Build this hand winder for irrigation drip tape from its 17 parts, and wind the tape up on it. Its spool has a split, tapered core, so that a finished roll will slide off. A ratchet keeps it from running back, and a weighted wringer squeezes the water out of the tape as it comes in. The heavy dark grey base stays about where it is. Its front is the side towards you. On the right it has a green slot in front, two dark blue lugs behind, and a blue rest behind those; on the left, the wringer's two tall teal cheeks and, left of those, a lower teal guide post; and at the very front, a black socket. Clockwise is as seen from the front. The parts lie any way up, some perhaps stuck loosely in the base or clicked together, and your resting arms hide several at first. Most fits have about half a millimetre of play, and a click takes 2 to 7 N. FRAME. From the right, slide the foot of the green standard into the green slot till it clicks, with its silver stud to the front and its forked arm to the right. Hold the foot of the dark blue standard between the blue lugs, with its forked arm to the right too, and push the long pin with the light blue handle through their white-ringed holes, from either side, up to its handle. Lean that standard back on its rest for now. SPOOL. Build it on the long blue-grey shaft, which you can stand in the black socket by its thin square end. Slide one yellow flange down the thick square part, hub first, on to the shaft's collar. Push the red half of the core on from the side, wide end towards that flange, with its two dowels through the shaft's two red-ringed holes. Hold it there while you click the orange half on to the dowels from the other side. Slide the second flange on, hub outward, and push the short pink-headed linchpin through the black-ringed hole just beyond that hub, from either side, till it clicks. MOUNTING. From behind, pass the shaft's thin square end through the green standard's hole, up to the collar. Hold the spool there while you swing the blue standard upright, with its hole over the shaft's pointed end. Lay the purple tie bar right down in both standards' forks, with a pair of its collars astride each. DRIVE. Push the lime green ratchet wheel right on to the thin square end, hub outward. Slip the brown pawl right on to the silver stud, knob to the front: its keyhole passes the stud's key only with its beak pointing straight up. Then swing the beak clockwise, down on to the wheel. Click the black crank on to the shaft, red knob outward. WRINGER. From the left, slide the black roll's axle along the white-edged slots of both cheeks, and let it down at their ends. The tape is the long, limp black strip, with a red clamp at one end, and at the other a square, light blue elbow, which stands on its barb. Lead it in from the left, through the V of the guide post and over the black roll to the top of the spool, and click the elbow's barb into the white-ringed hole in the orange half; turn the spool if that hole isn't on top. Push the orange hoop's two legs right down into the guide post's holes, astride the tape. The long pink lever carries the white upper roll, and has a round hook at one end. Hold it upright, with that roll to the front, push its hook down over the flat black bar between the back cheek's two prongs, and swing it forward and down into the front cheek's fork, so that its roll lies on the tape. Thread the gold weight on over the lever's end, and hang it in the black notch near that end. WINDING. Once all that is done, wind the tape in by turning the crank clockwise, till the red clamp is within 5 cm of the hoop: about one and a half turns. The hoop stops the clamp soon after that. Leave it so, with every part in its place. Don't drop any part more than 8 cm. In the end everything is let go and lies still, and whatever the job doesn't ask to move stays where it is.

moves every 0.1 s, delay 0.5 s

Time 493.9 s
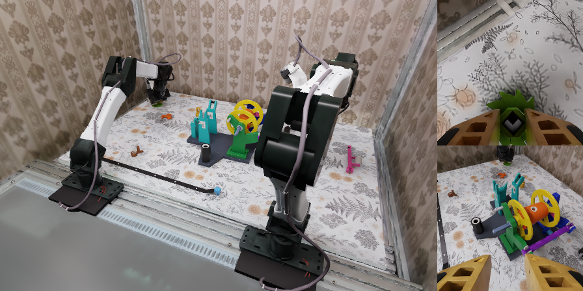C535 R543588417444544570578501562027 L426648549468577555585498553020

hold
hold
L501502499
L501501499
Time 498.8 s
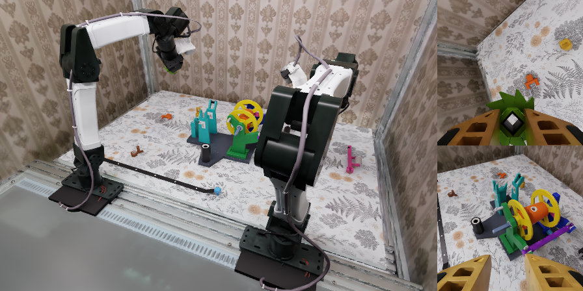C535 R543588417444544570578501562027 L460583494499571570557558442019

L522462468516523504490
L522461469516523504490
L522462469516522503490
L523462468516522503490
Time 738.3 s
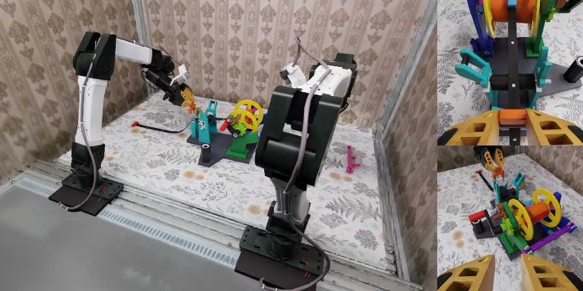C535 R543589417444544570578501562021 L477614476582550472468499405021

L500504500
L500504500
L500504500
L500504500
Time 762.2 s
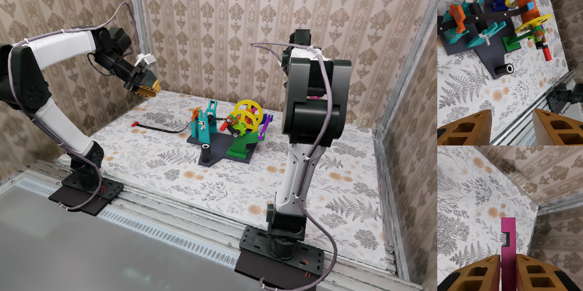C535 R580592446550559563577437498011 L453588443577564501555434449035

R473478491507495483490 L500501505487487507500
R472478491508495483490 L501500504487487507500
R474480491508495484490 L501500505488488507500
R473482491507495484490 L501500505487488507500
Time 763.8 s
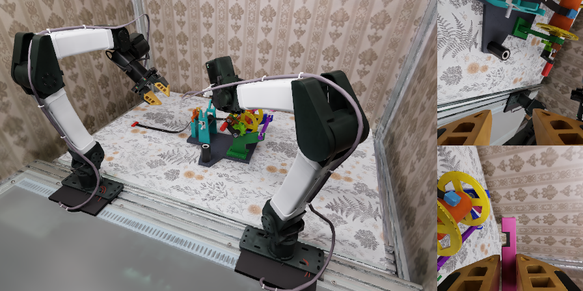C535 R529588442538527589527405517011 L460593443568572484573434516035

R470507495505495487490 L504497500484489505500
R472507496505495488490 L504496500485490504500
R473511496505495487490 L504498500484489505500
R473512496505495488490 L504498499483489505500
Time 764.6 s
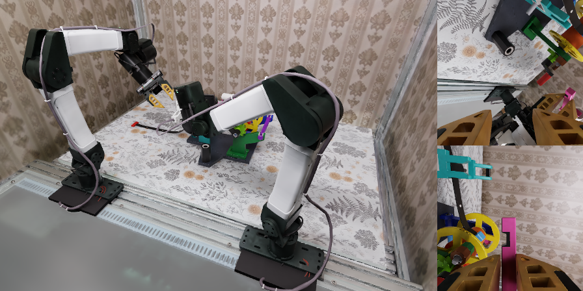C535 R503595440523515596496401516011 L462596444565572475573451547035

R489508497503498493490 L505498500483489504500
R491505498503499494490 L507499501483489505500
R494504498503500496490 L506499502486490504500
R496505497502500496490 L507500502487491504500
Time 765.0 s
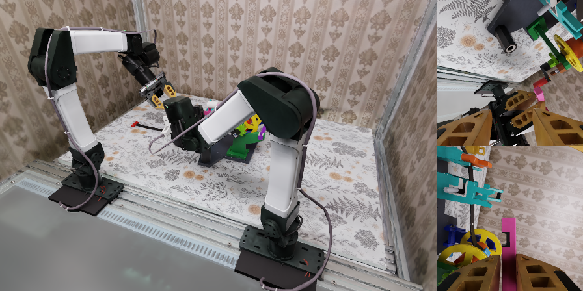C535 R492602439516512598482403515011 L464597444565570470570462561035

R498504497502501496490 L508499502488491503500
R501502498501501497490 L509502501489492503500
R503502498501502497490 L510504500491493502500
R506499499 L509505499494495502500
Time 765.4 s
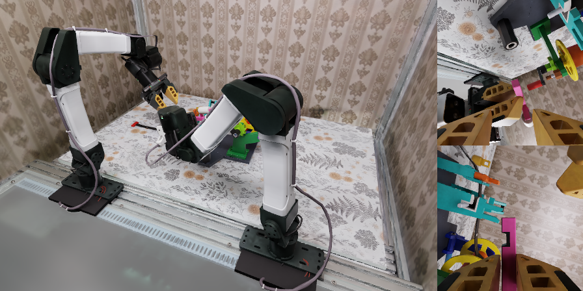C535 R486607438511510599474404513011 L466599444565567465564475572035

R506498499 L507506499495496502500
R506499499 L505506498496497502500
R506500499 L504507498496497502500
R505500499 L503508497496498503500
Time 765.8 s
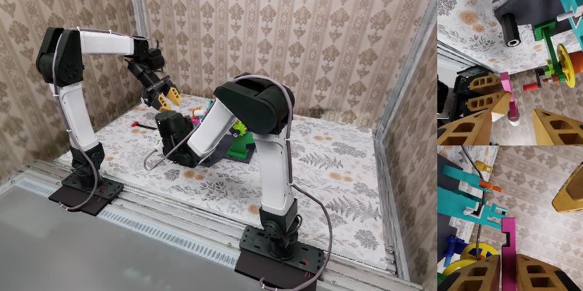C535 R484609437510510599471405512011 L468599444566565463560485579035

R503500499 L502505498497498502500
R502499500 L501503500
L500503501
L500502501
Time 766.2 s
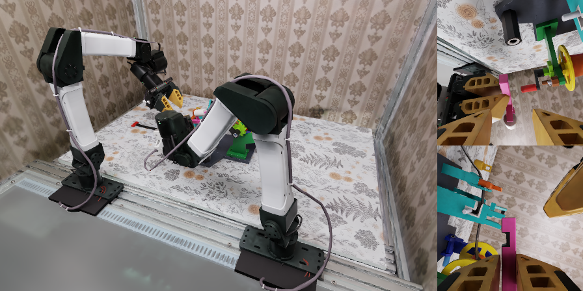C535 R484609437510509599470405512011 L470601443566564462558489581035

hold
hold
L503503500500499501491
L505504500501499501491
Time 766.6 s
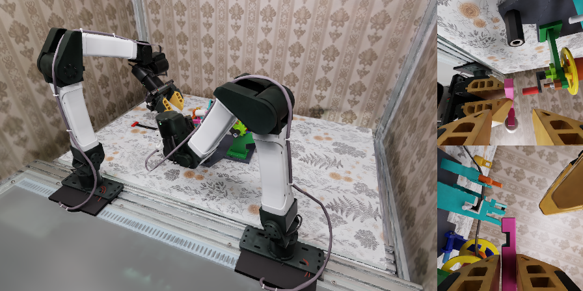C535 R485608437512508599470405511011 L471602442566564461557492582035

L505504500501499500495
L505504499
L504504499501499501500
L505503498
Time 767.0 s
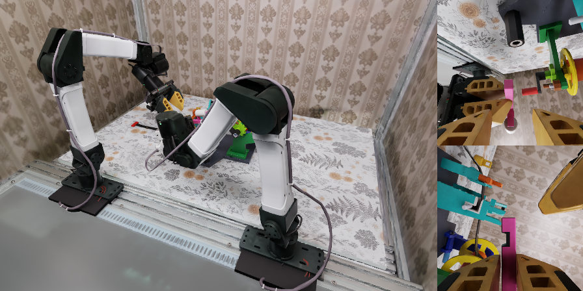C535 R485608437512508599470405511011 L471602442566564461557492582033

L505502498
L505504498
L504503498
L504503499
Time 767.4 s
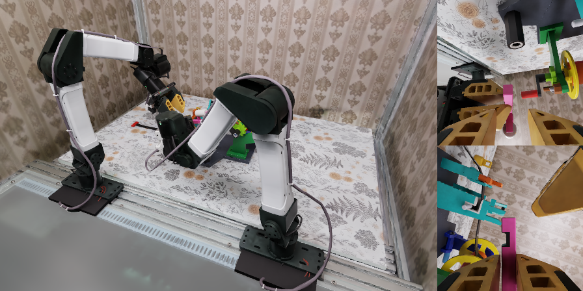C535 R485608437512508599470405511011 L472604441566564460556493582027

L504502499
L504502500
L504502500
L505502500503500500500
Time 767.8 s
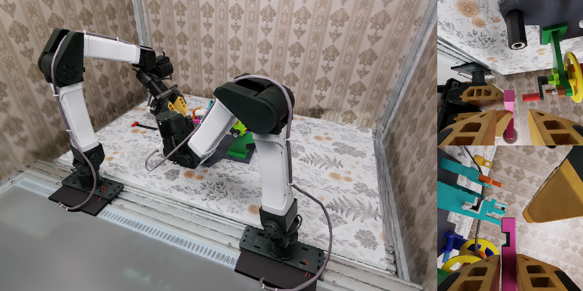C535 R485608437512508599470405511011 L474605440565564460556495582027

L504502500503500500500
L505503500503500500500
L505504499
L504504500
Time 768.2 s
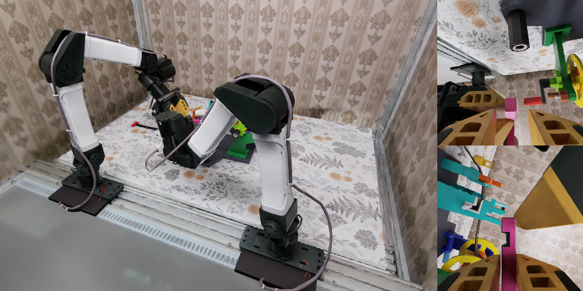C535 R485608437512508599470405511011 L476607439565564459556495582027

L504504499
L503504498502499501500
L503504497
L502501499
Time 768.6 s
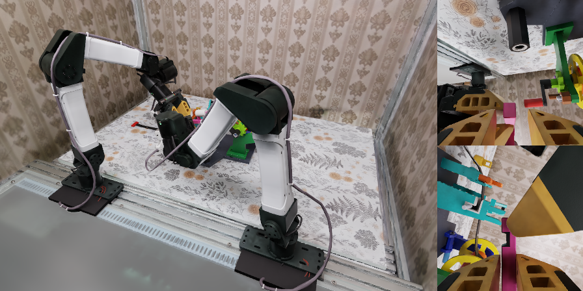C535 R485608437512508599470405511011 L477608438565564459557495582027

L500499502503500501500
L500498503504500500500
L499498503504500500500
L499498503504500500500
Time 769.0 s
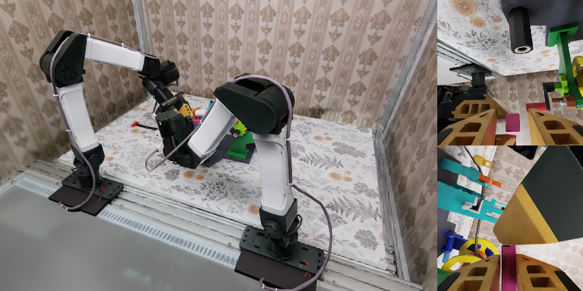C535 R485608437512508599470405511011 L478610436565563458557496582027

L499498503504500500500
L499498503504500500500
L499498503503500500500
L500498503503500500500
L500497503
L500497502
L500496502
L501497501
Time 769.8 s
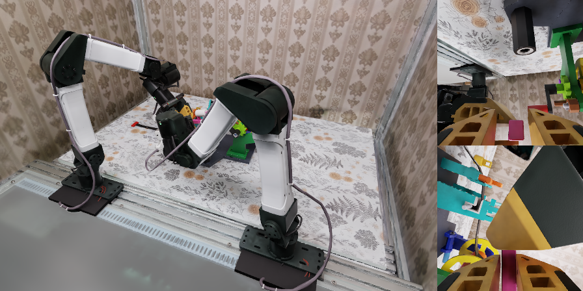C535 R485608437512508599470405511011 L479611436564564458557497582027

L501498501
L501498501
L501498501
L501498501
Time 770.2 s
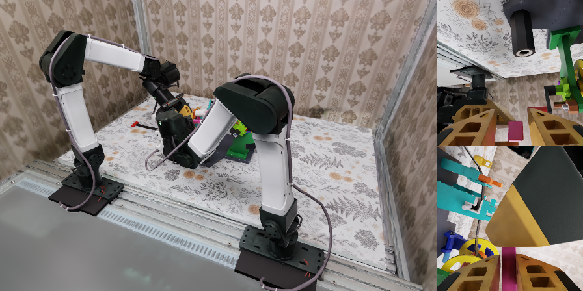C535 R485608437512508599470405511012 L479611436564565459557496582027

hold
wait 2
L500500500500500500474
L500500500500500500474
L500500500500500500490
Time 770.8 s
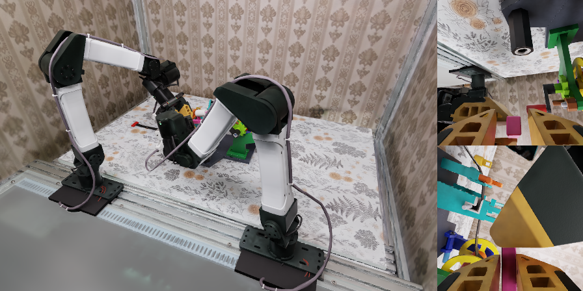C535 R485608437512508599470405512012 L479610436564565459557495582027

L500500500500500500491
L500500500500500500491
L500500500500500500491
hold
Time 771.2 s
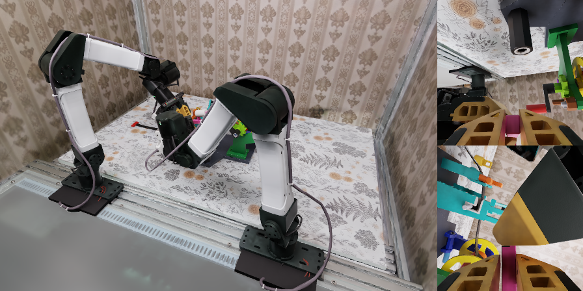C535 R485608437512508599470405512012 L479610436564565459557495582010

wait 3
R503500499500501500514
R506499498500502500512
R504499488499502500510
R503498481
R501495476
R501494480
R502495484
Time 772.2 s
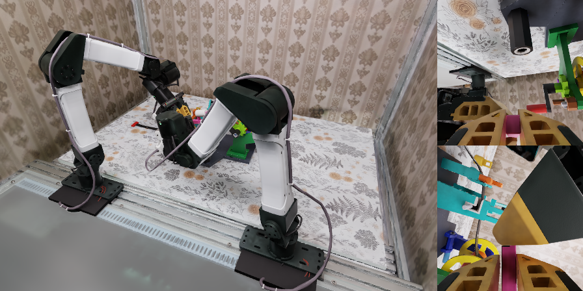C535 R485608437512508599470405512017 L479610436564565459557495582010

R503496486501503500500
R502496485
R501495485
R501494487502502501500
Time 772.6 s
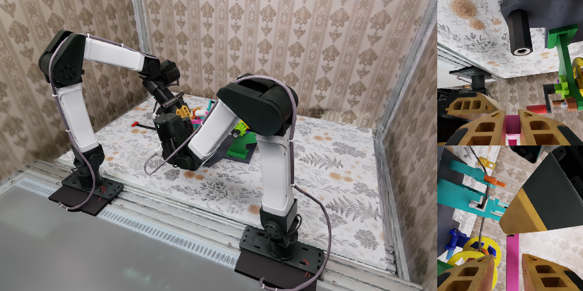C535 R485609433511510599469406513022 L479610436564565460557495582010

R501494487
R502494487501501501500
R502493489
R503494492
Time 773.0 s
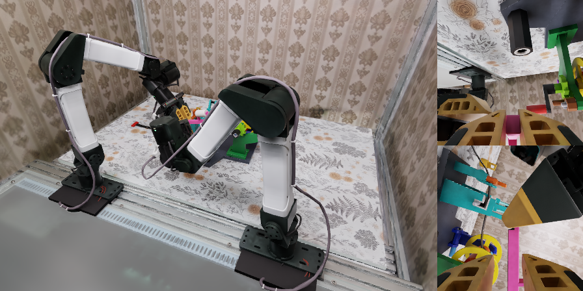C535 R484609429511510599469406513022 L479610436564565460557495582010

R504495495501503501500
R504497496
R504496496
R503496496
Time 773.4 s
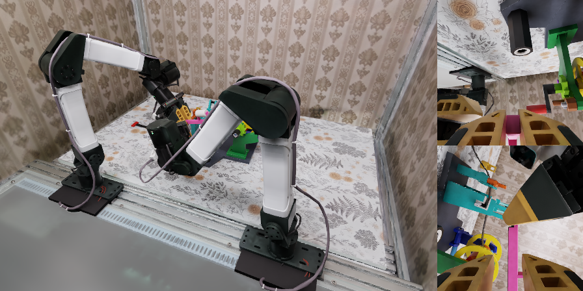C535 R483609426509510599469406512022 L479610436564565460557495582010

R502496496
R502496498
R502497499
hold
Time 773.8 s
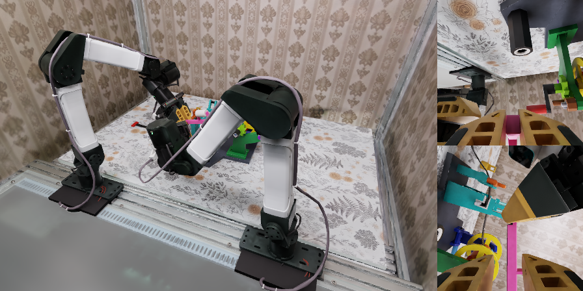C535 R483609426510510599469406512022 L479610436564565460557495582010

hold
hold
hold
R500500491499500498500
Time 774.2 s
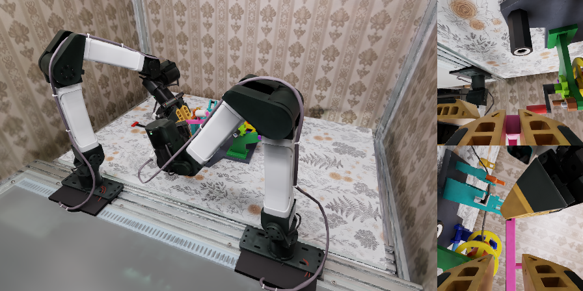C535 R484608425511509599470405512022 L479610436564565460557495582010

R500499481498501497500
R497497475497499498500
R494496474497498499500
R494490486495497501500
R493482496493497504500
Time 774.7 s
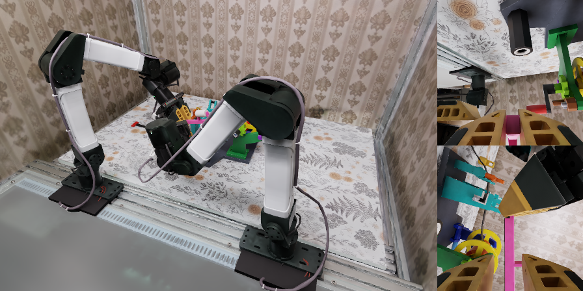C535 R484607424512509599470405512022 L479610436564565460557495582010

R493471511492496508500
R492467520489495511500
R494476521490495509500
R495481527488495509500
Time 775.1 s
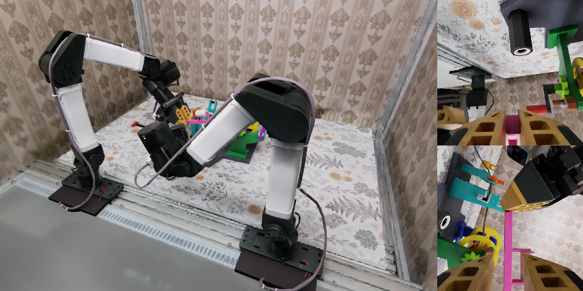C535 R482606417509511599468406514022 L479610436564565460557495582010

R494484529486494510500
R493484529487494511500
R494481531487494515500
R494483531486493517500
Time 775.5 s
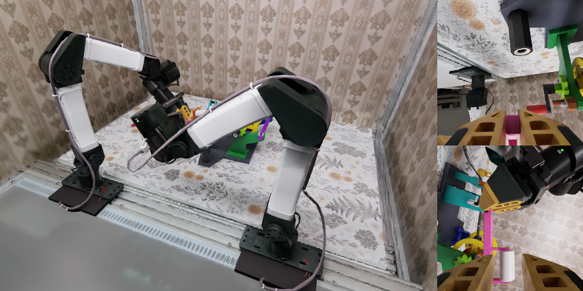C535 R480596419505517598477404518022 L479610436564565460557495582010

R494489525488493514500
R494490527487493516500
R494495529486492517500
R496496534485492520500
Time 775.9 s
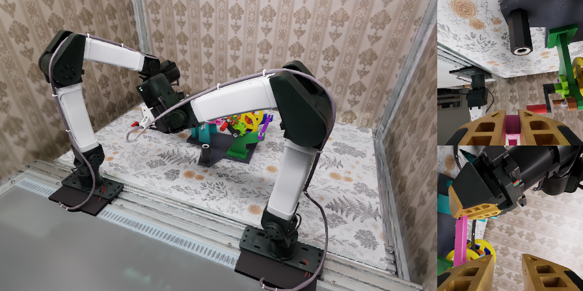C535 R480589428501527596487404527022 L479610436564565459557495582010

R499498537484493522500
R498505534484492523500
R496507531484491524500
R498507529484491524500
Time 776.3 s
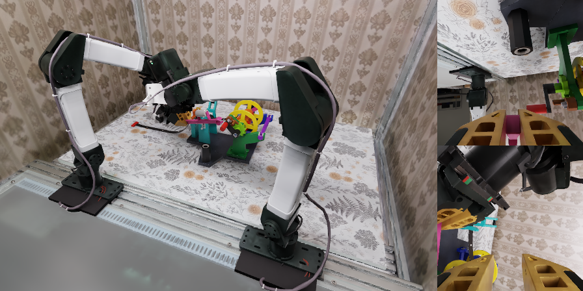C535 R481583436493536593502407536022 L479610436564565459557495582010

R499505529485492525500
R501502528487492526500
R502500528489491527500
R505502526489491527500
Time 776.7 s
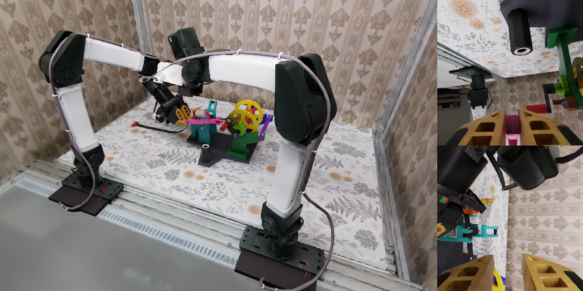C535 R486580447484544588520414547022 L479610436564565459557495582010

R507503525489491527500
R509502522490491528500
R510501521491490528500
R512500520493490528500 L497499498499500502491
